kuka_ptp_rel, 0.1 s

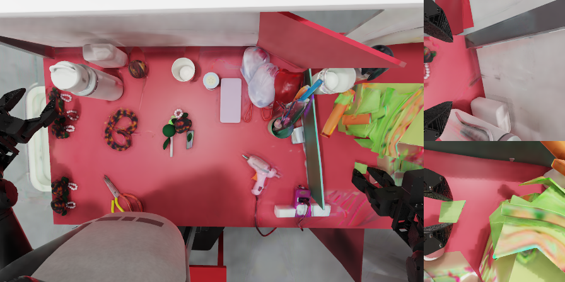R joints -64 -114 123 -95 -70 0 19, 129 -630 81, 37 5 -93, 12 -99 0, 35. L joints 30 7 24 -131 -2 41 -38, 375 334 125, 78 -22 -58, -27 -96 0, 92. Camera 296 -203 848, -10 4 -99, -1 -100 -4

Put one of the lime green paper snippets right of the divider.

R: PTP_REL {A1 1.10, A2 3.42, A3 1.64, A4 2.60, A5 -2.56, A6 -2.74, A7 -0.86}
R: GRIP(0.0)
